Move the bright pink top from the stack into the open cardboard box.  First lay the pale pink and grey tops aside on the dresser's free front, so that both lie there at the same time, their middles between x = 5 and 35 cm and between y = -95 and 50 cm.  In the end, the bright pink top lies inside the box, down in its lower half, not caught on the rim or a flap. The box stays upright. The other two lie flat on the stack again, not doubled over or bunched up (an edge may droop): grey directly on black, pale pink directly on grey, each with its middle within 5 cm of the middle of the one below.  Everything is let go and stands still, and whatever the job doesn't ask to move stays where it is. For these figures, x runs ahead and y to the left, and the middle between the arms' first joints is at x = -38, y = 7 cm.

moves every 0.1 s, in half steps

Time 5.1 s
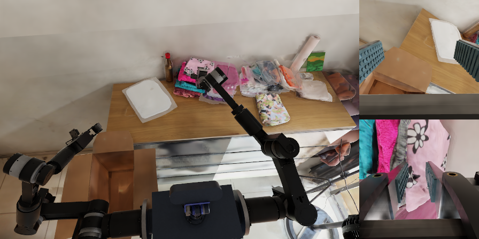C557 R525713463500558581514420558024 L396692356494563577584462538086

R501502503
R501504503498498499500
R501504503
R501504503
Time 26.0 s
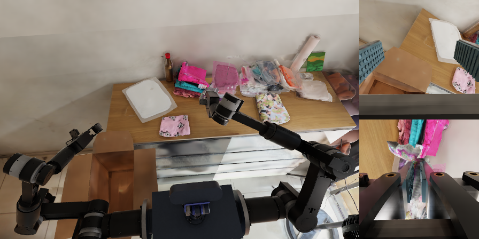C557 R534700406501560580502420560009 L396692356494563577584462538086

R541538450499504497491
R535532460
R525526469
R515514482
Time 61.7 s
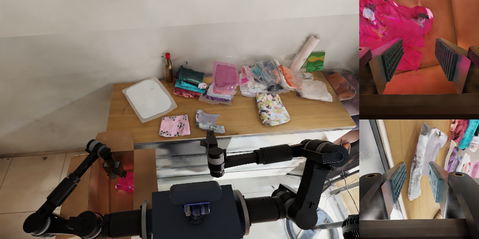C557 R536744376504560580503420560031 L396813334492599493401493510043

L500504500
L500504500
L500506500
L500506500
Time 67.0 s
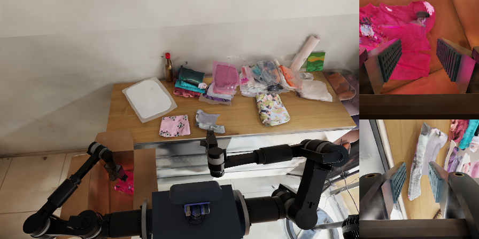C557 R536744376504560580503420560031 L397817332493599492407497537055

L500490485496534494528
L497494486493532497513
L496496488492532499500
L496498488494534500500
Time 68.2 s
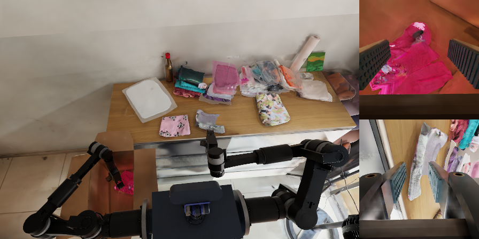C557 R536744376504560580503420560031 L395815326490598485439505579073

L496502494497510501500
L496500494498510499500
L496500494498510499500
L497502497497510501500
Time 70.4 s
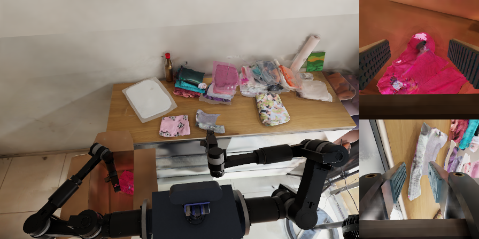C557 R536744376504560580503420560031 L392817323486598483458510590073

L498504499
L498506499
L501506498
L501504498
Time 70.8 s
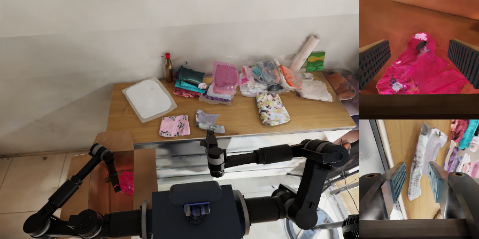C557 R536744376504560580503420560031 L392818322486598483458510590073

L500504500499502502500
L500506500
L501506498
L498506499
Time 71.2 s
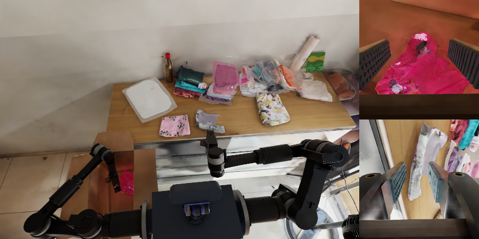C557 R536744376504560580503420560031 L392819322485597483459510591073

L498506499
L498504499
L500504500
L500504500
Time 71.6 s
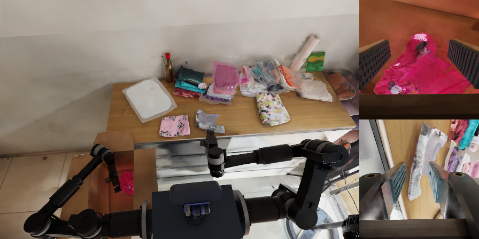C557 R536744376504560580503420560031 L392820322485597483459510590073

L501504498
L501506498
L500506500
L498506499
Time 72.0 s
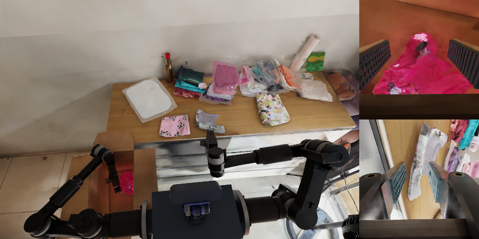C557 R536744376504560580503420560031 L392821322485597483459510591073

L498506499
L500504500502500501500
L500504500
L499506497
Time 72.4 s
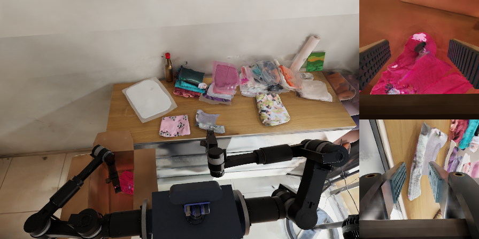C557 R536744376504560580503420560031 L392822322485597483459509591073

L499506497
L500504500
L500504500
L500506500
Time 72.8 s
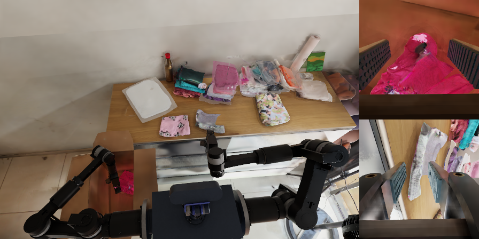C557 R536744376504560580503420560031 L392823322485597483459509591073

L498506499
L498506499
L500504500
L501504498
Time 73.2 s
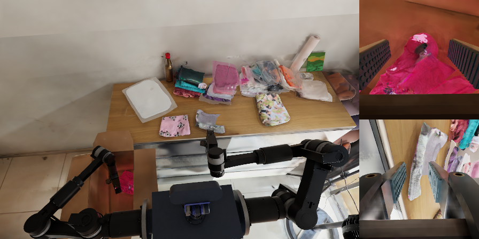C557 R536744376504560580503420560031 L392824322485597483459509591073

L501504498
L500506500
L500506500
L498504499
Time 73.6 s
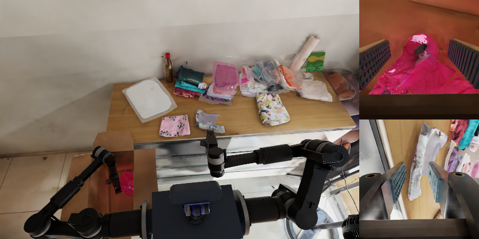C557 R536744376504560580503420560031 L392825322485597483459509591073

L498504499
L500506500
L501506498
L499506497
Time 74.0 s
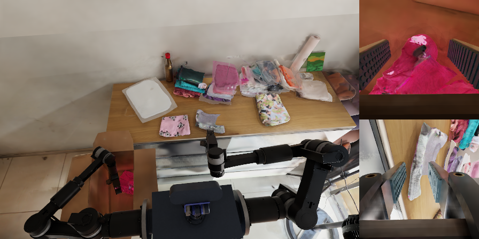C557 R536744376504560580503420560031 L392826322485597483459509591073

L500506500
L500504500
L501504498501500503500
L499506497
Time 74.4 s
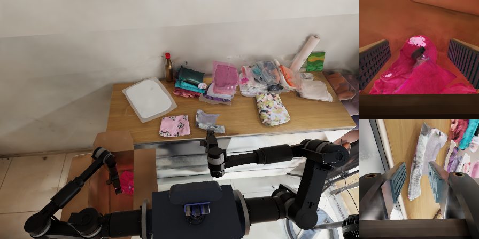C557 R536744376504560580503420560031 L391827322484597484458508590073

L500506500
L500504500
L500504500
L498506499
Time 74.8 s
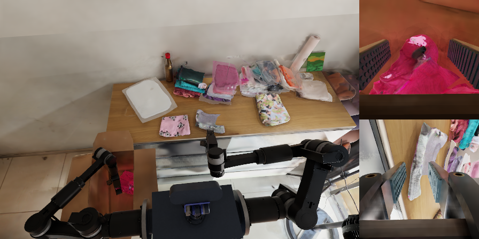C557 R536744376504560580503420560031 L392828321484597484459508591073

L498506499
L501504498
hold
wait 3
L500500500500500500495
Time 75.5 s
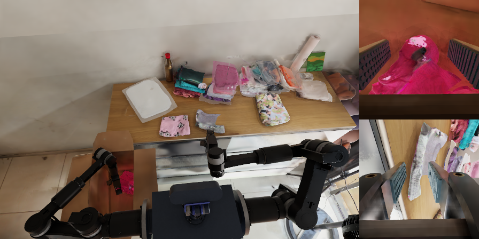C557 R536744376504560580503420560031 L391828321484597484458508591073

L500500500500500500495
L500500500500500500495
L500500500500500500491
L500500500500500500491
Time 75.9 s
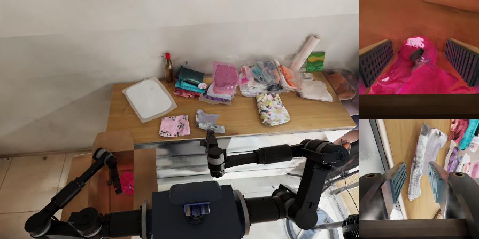C557 R536744376504560580503420560031 L391828321484597484458508591064

L500500500500500500491
L500500500500500500491
L500500500500500500491
L500500500500500500491
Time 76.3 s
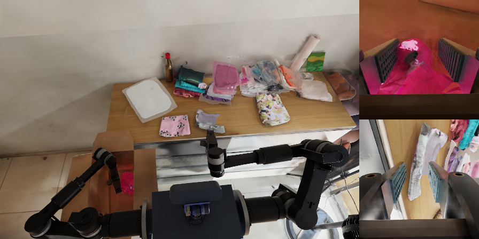C557 R536744376504560580503420560031 L391828321484597484458508591050

L500500500500500500491
L500500500500500500491
L500500500500500500491
L500500500500500500491
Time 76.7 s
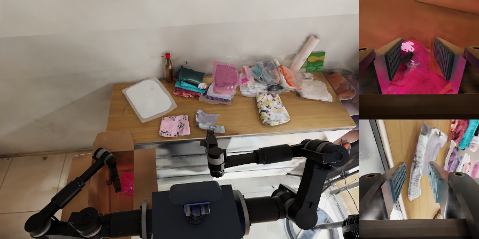C557 R536744376504560580503420560031 L391828321483597484458508591039

L500500500500500500491
L500500500500500500491
L500500500500500500491
L500500500500500500491
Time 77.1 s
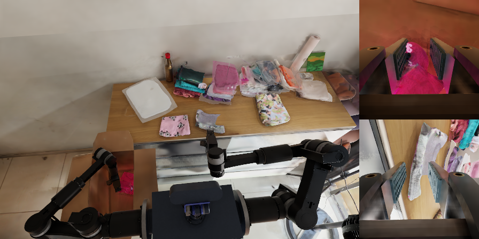C557 R536744376504560580503420560031 L391828321483597484458508591027

L500500500500500500491
L500500500500500500491
L500500500500500500491
L500500500500500500491
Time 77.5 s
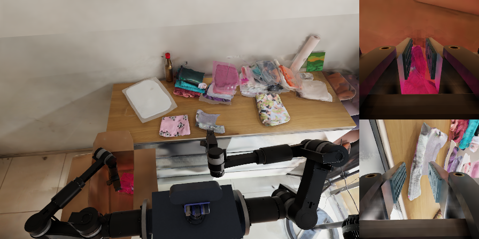C557 R536744376504560580503420560031 L391828321483597484458508590017

L500500500500502500492
L500500500500502500492
L500500500500500500495
L500500500500500500506
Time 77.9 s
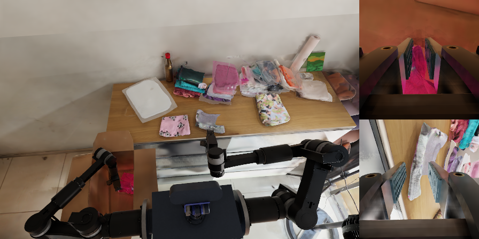C557 R536744376504560580503420560031 L391828321483597484458508590015

hold
hold
hold
hold
L509458504500500496500
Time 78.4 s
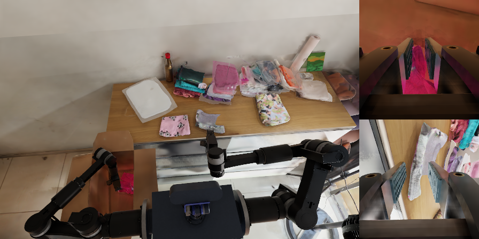C557 R536744376504560580503420560031 L392827322484597484458508591015

L519416505497498492500
L527400508497496490500
L532402506497498490506
L539404505496498488500
